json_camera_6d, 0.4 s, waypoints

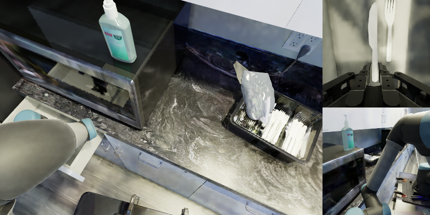R -433 154 947, 5 39 92, 42 -84 34, 13. Camera 984, 0 -49 -87
{"arm": {"position": [-0.433, 0.154, 0.947], "rotation": [-0.904, -0.372, 0.210, 0.424, -0.841, 0.336], "gripper": 0.013}}

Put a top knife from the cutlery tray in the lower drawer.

{"arm": {"position": [-0.432, 0.165, 0.975], "rotation": [-0.906, -0.370, 0.205, 0.422, -0.828, 0.370], "gripper": 0.000}}
